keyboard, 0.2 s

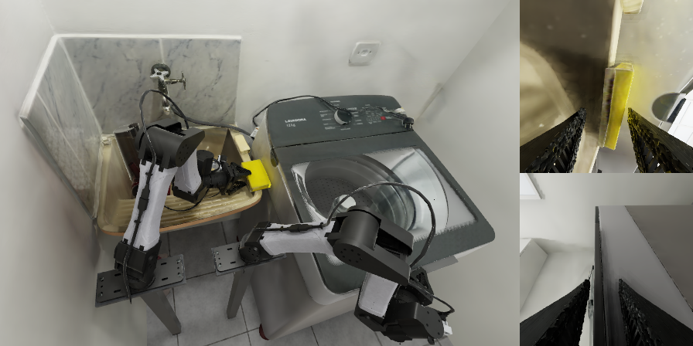R 535 637 226, 69 8 72, -8 100 -3, 41. L 55 706 564, 88 27 39, 23 -96 15, 58. Camera 904, 12 76 64, 99 -15 0

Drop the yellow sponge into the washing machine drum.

R> r1 x1 L> w1 x1
